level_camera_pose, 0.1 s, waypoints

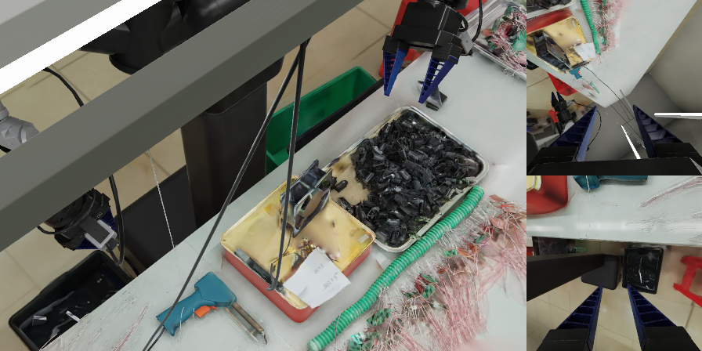R -321 1164 666, 36 93 10, -61 31 -73, 47. L 230 790 716, -29 62 -73, 61 -47 -64, 70. Camera 1227, 0 82 58, 100 0 0
R420791416536593510439531427047 L558697429471562427561453436070

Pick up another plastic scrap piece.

R426786415540591511441534427048 L557697429471562427561453436071
